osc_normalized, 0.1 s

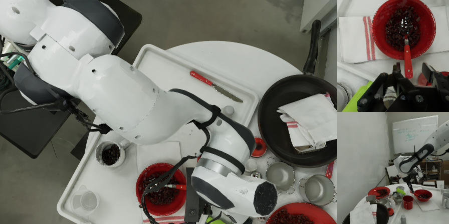R 652 -96 110, -30 -18 -94, -53 85 0, 46. Camera 561 -108 1120, -10 15 -98, 82 57 0

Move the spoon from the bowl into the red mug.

[-0.005, -0.003, -0.017, 0.000, 0.000, 0.000, -0.11]
